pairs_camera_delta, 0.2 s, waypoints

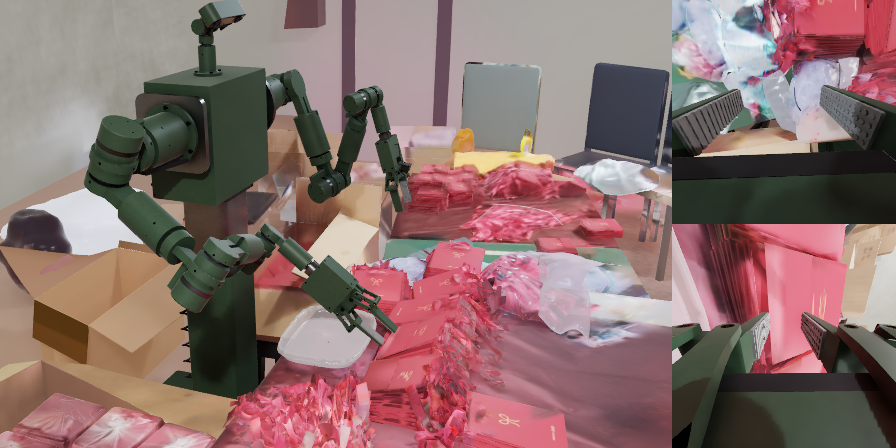R 111 247 1738, 75 66 -3, 56 -66 -49, 40. L 204 -51 2288, 27 94 23, -35 31 -88, 85. Camera 918, 0 -94 -34

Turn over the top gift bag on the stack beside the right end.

R: position x=-7 y=-1 z=+3 rotation rx=+0.0 ry=-0.1 rz=+0.0 grip=+1
